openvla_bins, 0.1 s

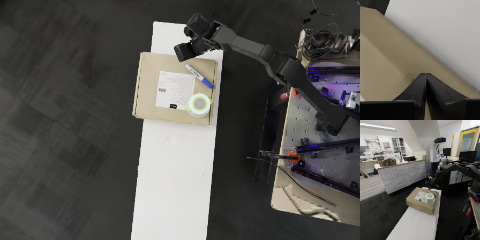R 25 -256 1464, -53 16 83, 76 -36 55, 0. Camera 1530, 0 -7 -100

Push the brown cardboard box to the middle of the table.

128 133 128 128 128 127 0
